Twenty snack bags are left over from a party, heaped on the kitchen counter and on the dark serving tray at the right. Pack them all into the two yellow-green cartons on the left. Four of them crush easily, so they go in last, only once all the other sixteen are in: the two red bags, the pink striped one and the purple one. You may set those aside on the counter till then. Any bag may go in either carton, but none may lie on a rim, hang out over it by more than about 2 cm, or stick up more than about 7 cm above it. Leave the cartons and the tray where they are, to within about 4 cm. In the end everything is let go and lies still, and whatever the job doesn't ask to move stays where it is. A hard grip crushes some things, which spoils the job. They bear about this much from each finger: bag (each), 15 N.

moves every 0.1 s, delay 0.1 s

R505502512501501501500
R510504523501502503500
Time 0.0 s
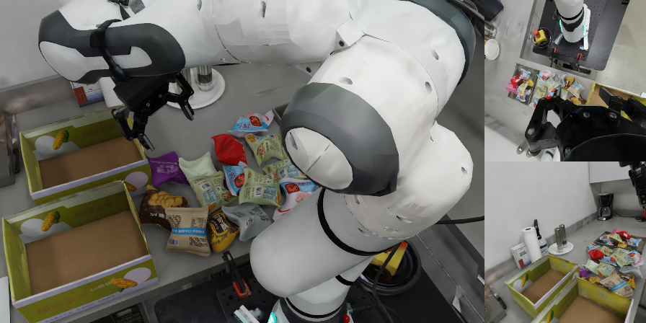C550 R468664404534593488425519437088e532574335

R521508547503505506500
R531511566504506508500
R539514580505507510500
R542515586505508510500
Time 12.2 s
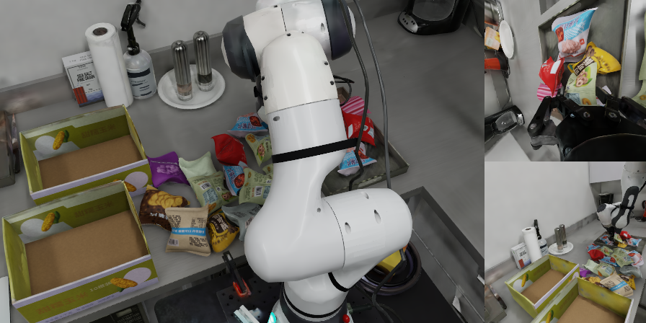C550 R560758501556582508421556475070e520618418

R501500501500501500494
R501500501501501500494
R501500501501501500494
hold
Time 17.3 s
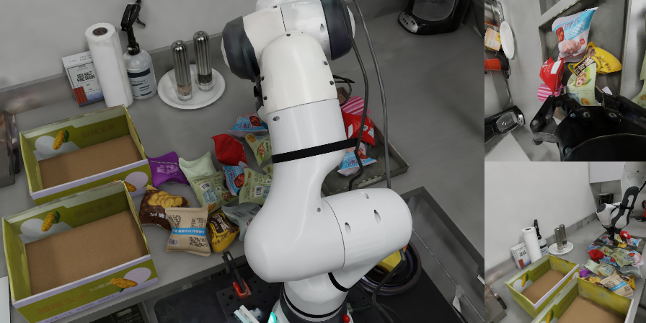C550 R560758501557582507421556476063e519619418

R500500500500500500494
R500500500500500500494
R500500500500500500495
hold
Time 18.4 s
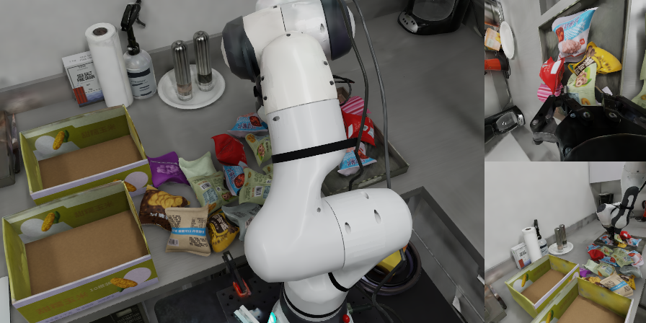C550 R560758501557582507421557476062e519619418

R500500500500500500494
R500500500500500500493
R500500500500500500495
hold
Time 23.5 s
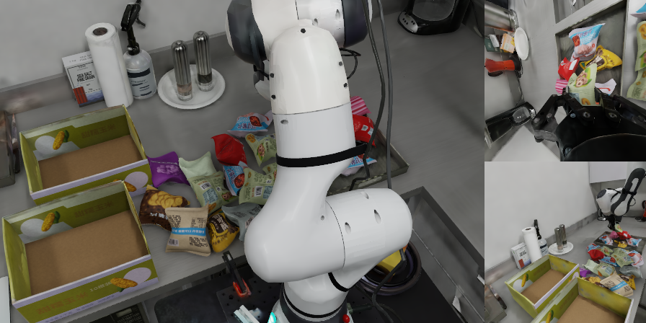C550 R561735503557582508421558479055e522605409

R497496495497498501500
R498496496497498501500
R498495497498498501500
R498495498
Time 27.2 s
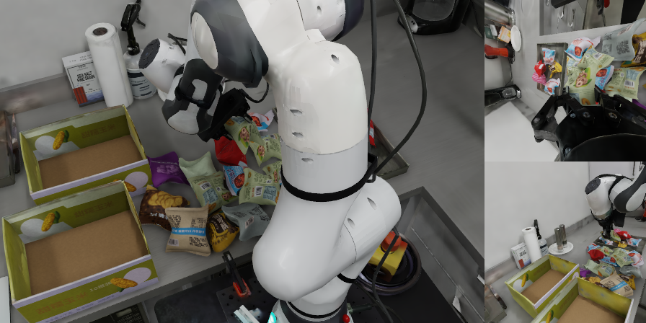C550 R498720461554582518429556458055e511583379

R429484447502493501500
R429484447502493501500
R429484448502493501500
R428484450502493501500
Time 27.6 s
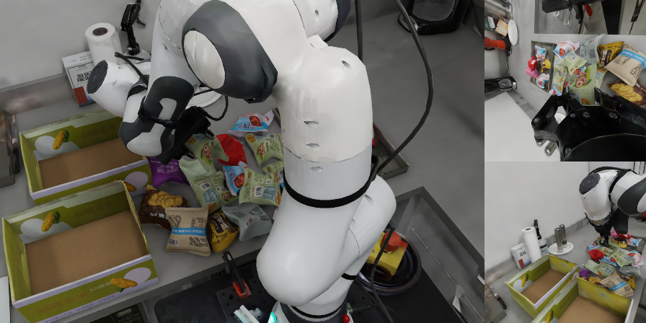C550 R475716444551583523433556451055e508581371

R426484452502494501500
R424484454502494500500
R422486455502494500500
R421489455502494500500
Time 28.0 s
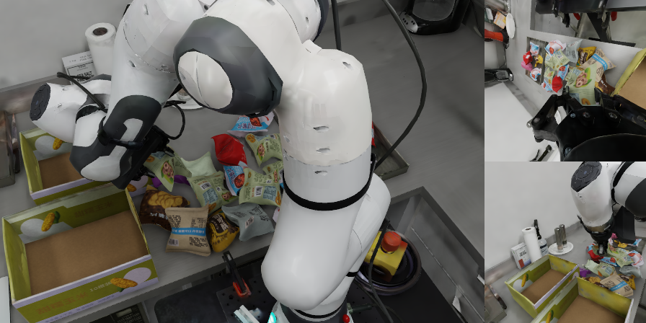C550 R453711427549583529437556445055e504581366

R419493455501494500500
R418497456501494500500
R417499456501495500500
R431522469
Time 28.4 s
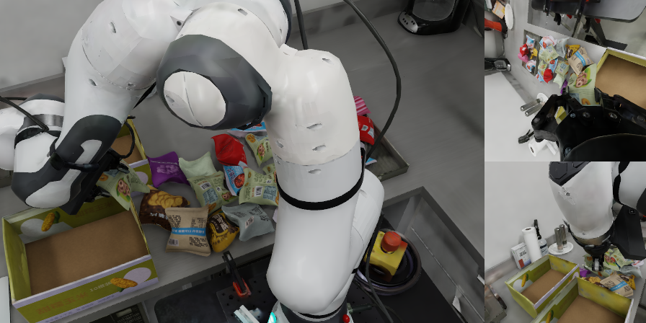C550 R430707411546582534443556440055e496584364

R445543481500500500500
R468564499
R483576513
R490581522
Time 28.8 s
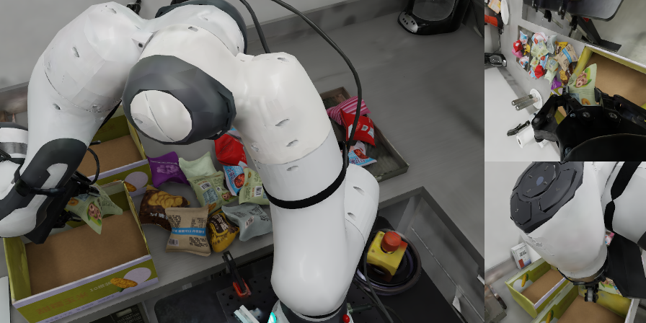C550 R418717402546582534446556438055e484592366

R493581524502501503500
R493579523502501503500
R493577522502501504500
R492569519501501504500
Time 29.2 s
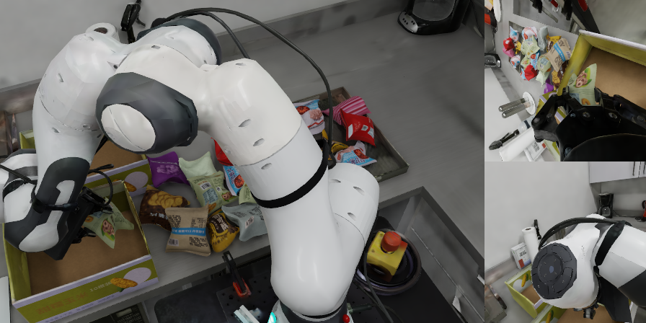C550 R420740407547581534446557438055e475603371

R491561517501500504500
R490541513502500504522
R490525510502500503522
R491513508502501503519
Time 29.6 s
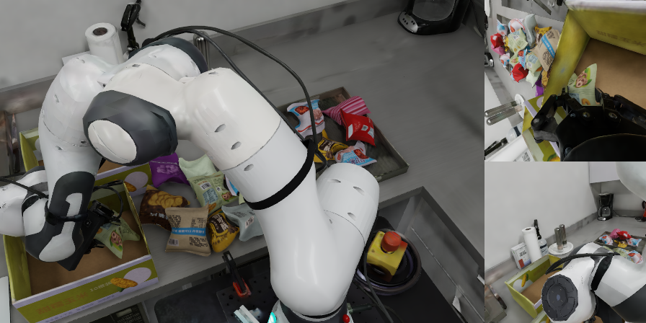C550 R420756410547582534446557438062e469612375

R489506507502500504510
R490504507502500504500
R491504506502500503500
R493505504501500503500
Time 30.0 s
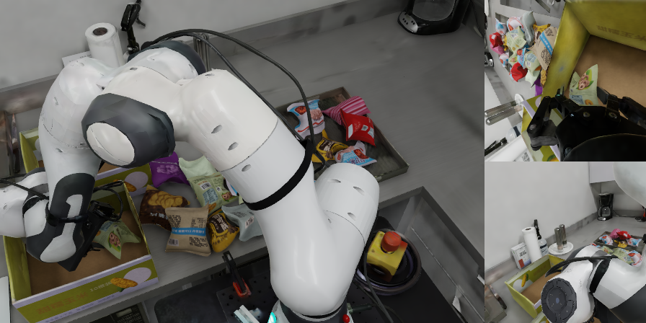C550 R419757411546582535445557439077e468614376

R495505503
R498505502
R499503501
hold
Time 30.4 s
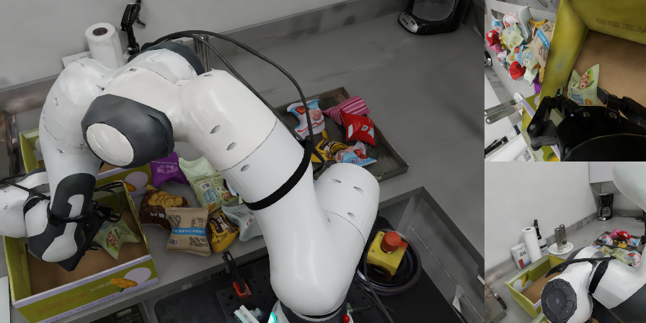C550 R418758412545582535444557439077e468615376

hold
R500499498
R501499498
R501499498
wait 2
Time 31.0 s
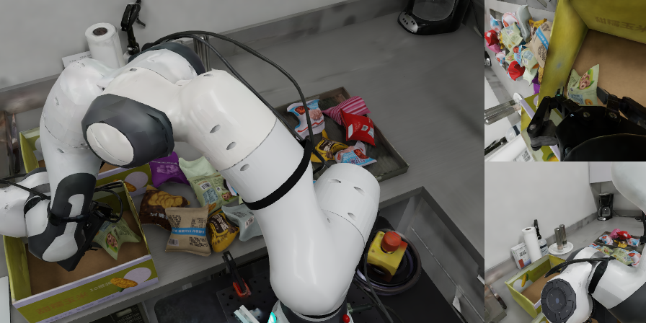C550 R417758412544582535444556439077e468615376

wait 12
R498487498
R495475496
R491451493
R489431489
R501416491498509500500
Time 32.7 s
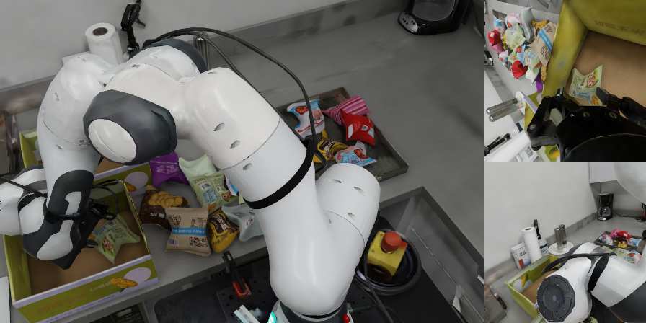C550 R415752411544582536444557440077e470611375

R515409494496517501500
R543428509493528502511
R565450521492536504511
R580481530492541505508
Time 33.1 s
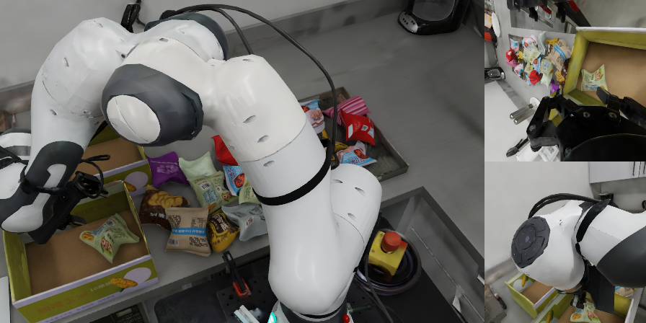C550 R419728412549583526432555452084e479599373

R586502534493544505500
R584515532493545506500
R578521530494545507500
R573521530495546508500
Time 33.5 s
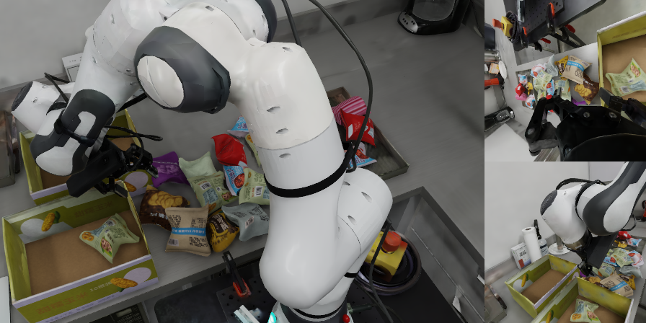C550 R446727424553585497416551483088e492593380

R570520532496546508500
R569518533497546508500
R568518535498546508500
R567518537498546507500
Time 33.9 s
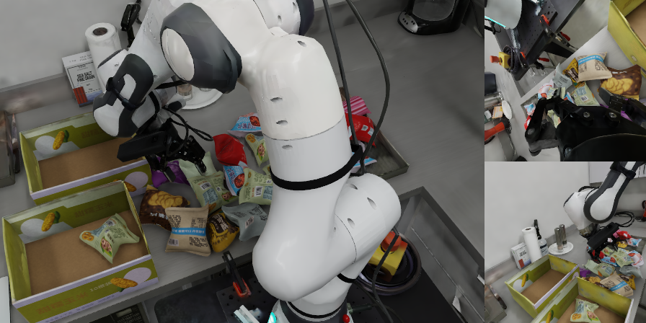C550 R472734434541586470415548521088e501592388

R566519539498546507500
R564521541498546507500
R564524544498546506500
R561525545498544506500
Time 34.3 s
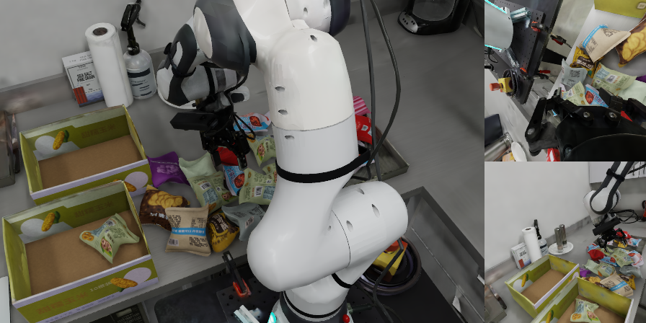C550 R496738444517586453432545558088e513594396

R558526548498541506500
R544522542498533505500
R532519537498526504500
R513512526498515503500
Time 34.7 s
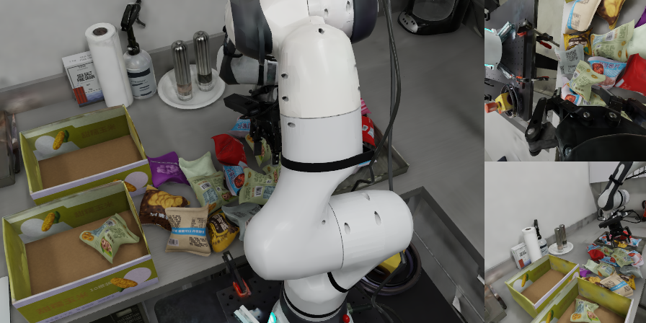C550 R517743453493586449459544580088e523599404

R499507519499508502500
R492504514499504501500
R491502512
R492501511
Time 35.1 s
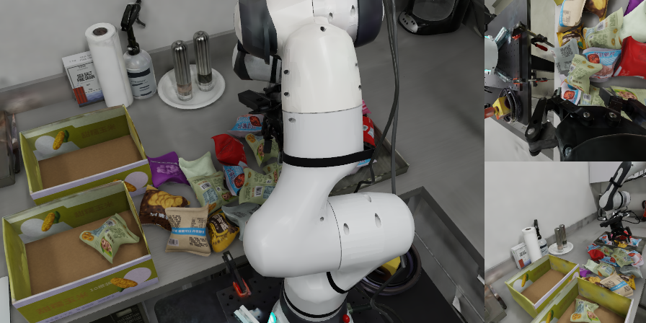C550 R521746456487585449465545583088e525602408

R492501510
R495502508
R498502506
R501502503
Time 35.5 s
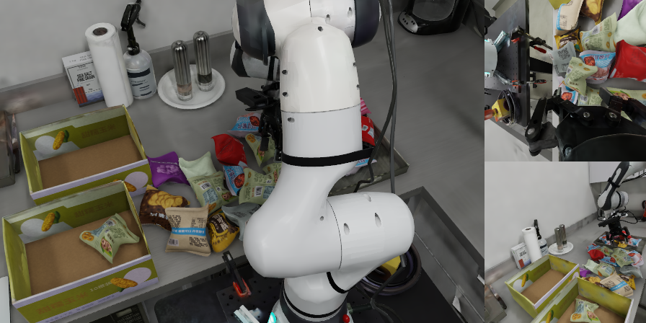C550 R518746458486585449466544583088e525603408

R502501501
hold
hold
hold
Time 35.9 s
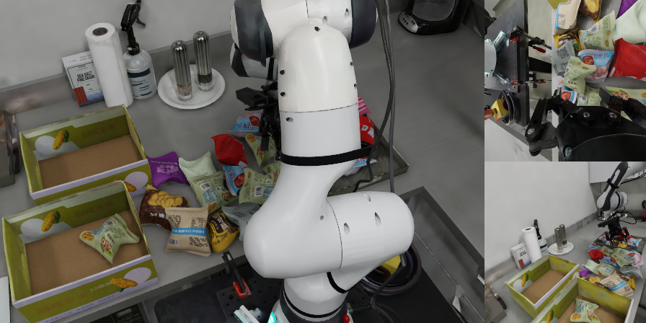C550 R519746459486585449467545583088e524604409

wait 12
R499501497
R499504496
R499506494
R499508494
R499510495
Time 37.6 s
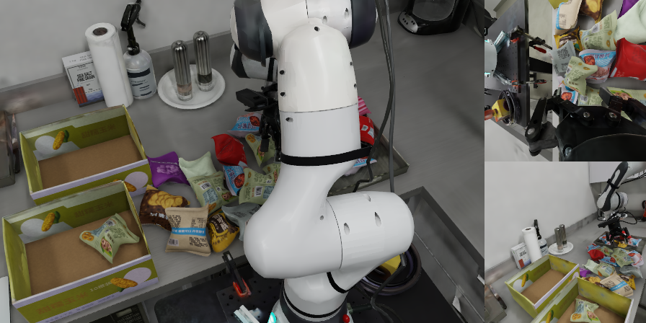C550 R519747458486584448467546583088e524604409

R499512496
R499513497
R499515497502499501500
R499516497503498501500
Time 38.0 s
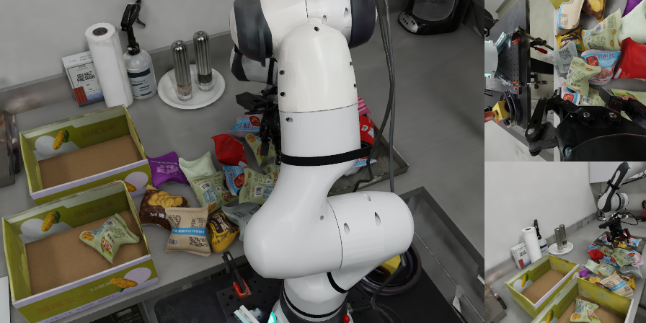C550 R519748456486584447467547582088e524604409

R499516499503499501500
R498516499
R498517499
R498518499
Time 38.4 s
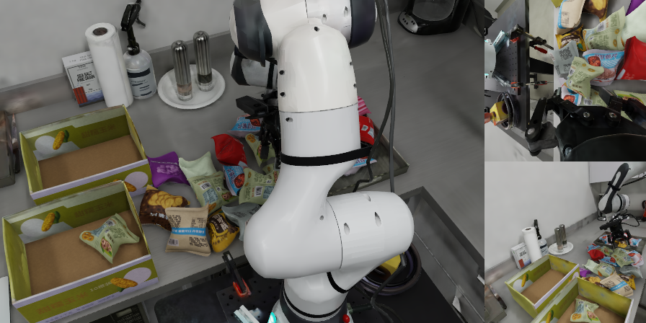C550 R518749454485584447467546582088e524604409

R498519499
R497519499
R497519499
R497519499
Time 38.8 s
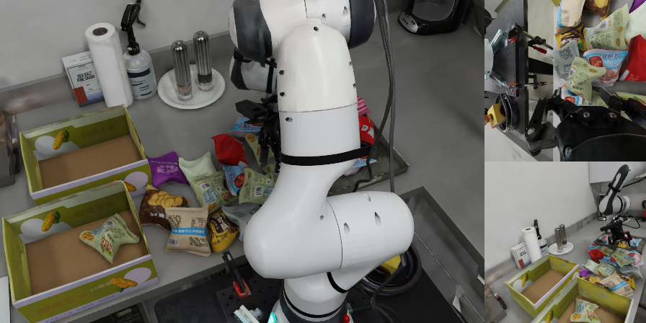C550 R518752453485584447467546582088e523605410

R498519499
R498519499
R498519498
R498520498
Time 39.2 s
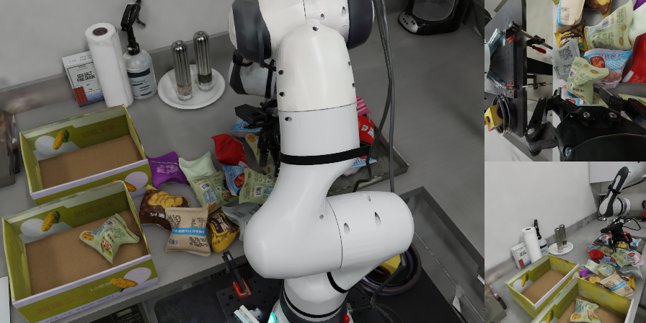C550 R518754451485584447467546582088e523606410

R497520498
R497519499
R497519499
R498519499
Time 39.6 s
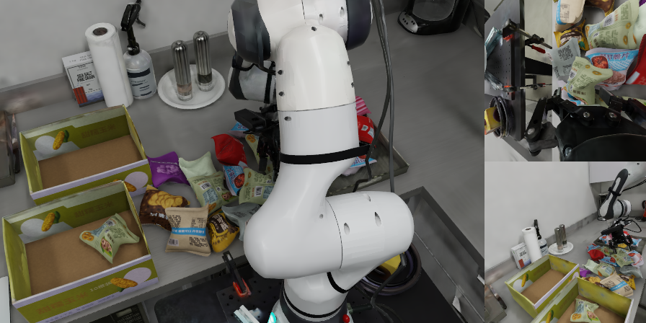C550 R517757450485584447467546582088e523607411

R498517500
R498515501
R498512502
R499511503
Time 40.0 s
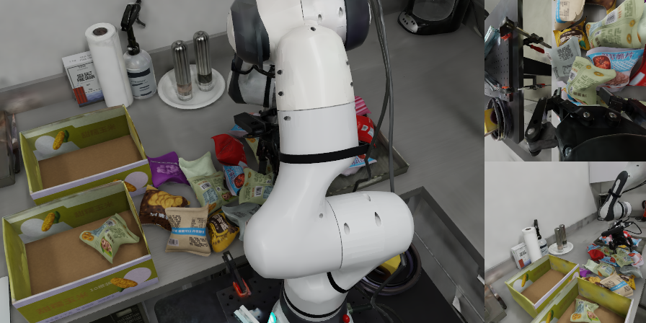C550 R517759449485584448467546582088e523608412

R499509502
R500506501
R500503501
hold
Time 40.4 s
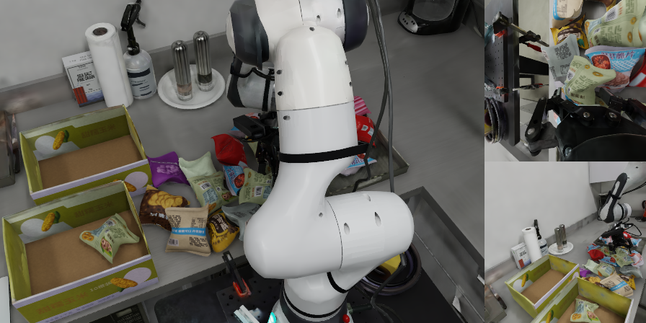C550 R517762449486585449466544583088e522609412

hold
hold
hold
hold
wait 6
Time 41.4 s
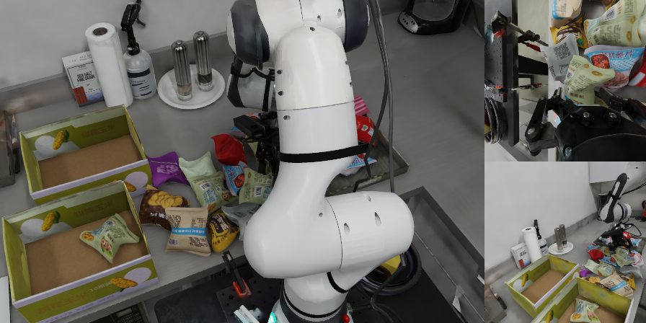C550 R517762449485585449466544583088e522609412

hold
R500499499499499500487
R500499499499499500487
R500499499499500500490
hold
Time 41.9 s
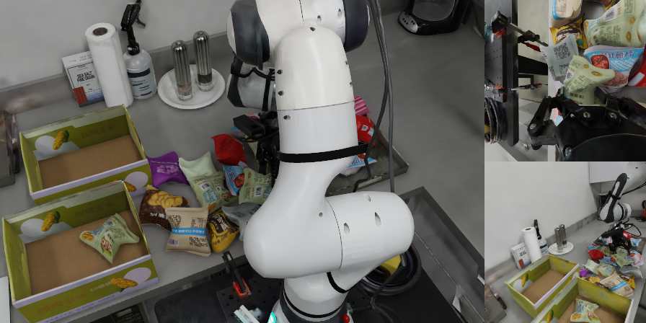C550 R516762450485585449466544583075e523609412

R500499499499500500494
R501499499499500500494
R501499499499500499495
hold
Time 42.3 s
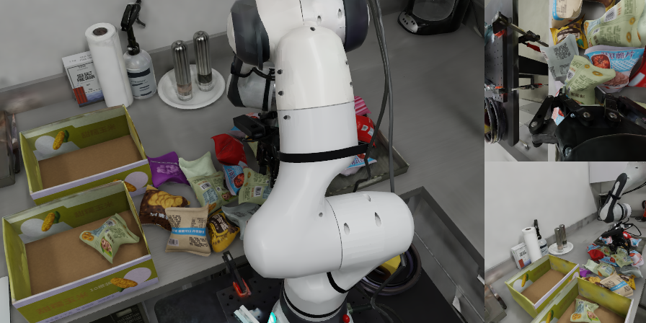C550 R516762449485585449466544583069e523609412

hold
hold
hold
R501500500500500499506
R501500500500500499506
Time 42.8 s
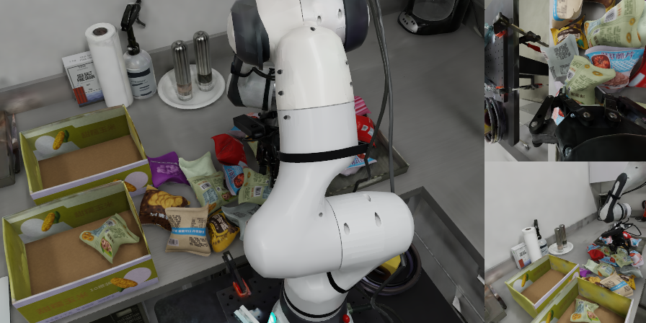C550 R516761449485584449466544583069e523609412

hold
hold
R501500500500500499494
R501501500500500499494
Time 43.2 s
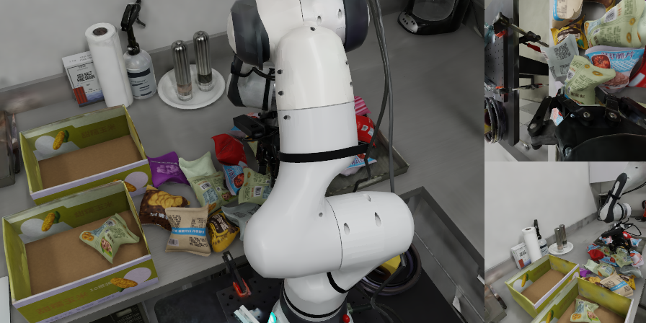C550 R516761449485584449466544583073e523609412

R501501500500500499495
hold
hold
hold
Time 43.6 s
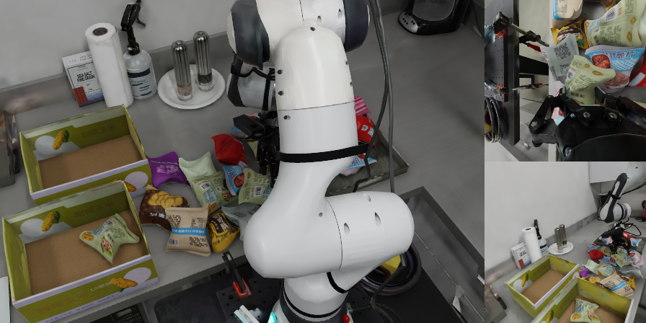C550 R517761449485584448466545583068e523609412

R500500500500500500506
R500500500500500500506
R500500500500500500505
hold
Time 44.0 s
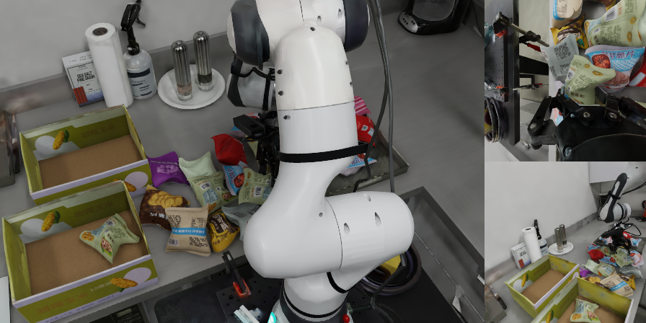C550 R517761449486584448466545583074e523609412

R500500500500500500494
R500501500500500500494
R500501500500500500493
hold
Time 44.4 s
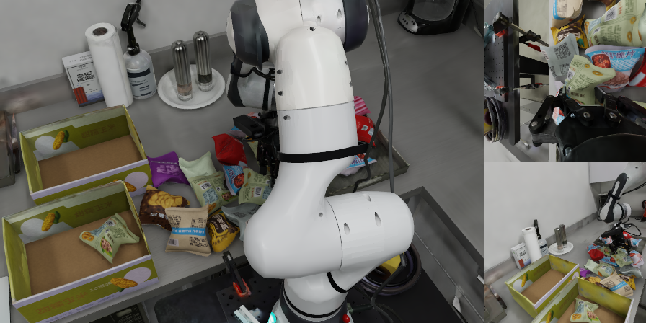C550 R517761449486585449466545583067e522609412

hold
hold
R500500500500500500506
R500500500500500500506
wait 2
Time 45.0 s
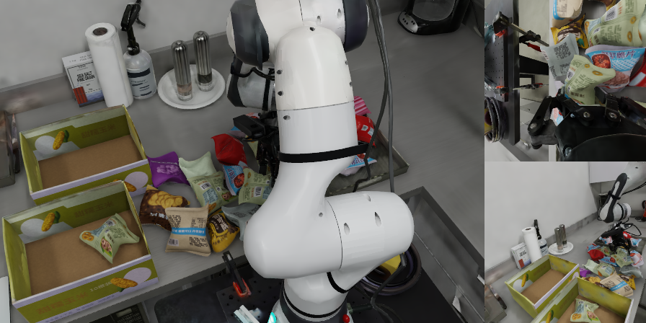C550 R517761449486585448466545583073e522609412

R500500500500500500493
R500500500500500500493
R499500500500500500495
hold
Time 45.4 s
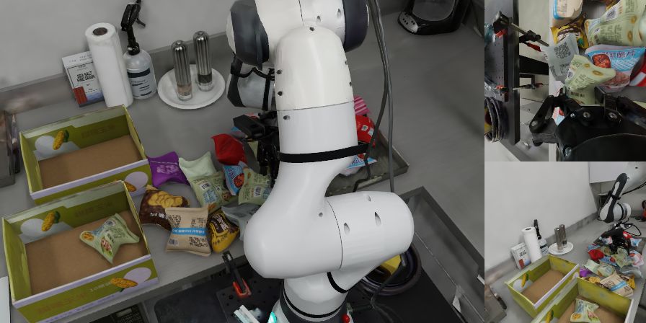C550 R517761449486585448466545583066e522609412

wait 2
R500500500500500500506
R500500500500500500506
R500500500500500500506
hold
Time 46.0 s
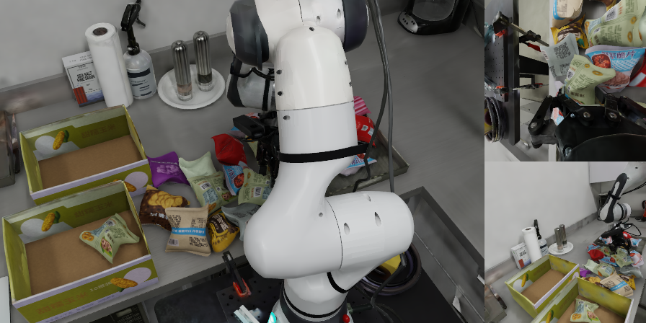C550 R517761449486585448466545583072e522609412

R500500500500500500493
R500500500500500500493
R500500500500500500495
hold
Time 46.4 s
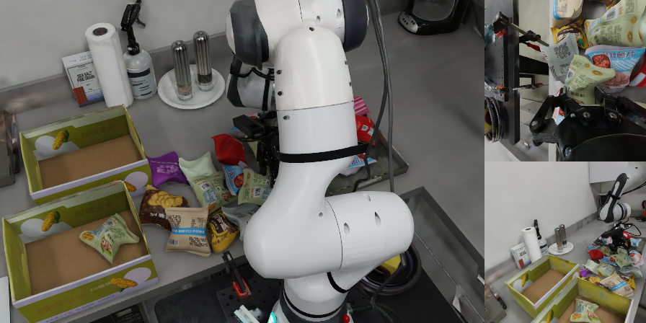C550 R517761449486585448466545583066e522609412

hold
hold
R500500500500500500505
R500500500500500500505
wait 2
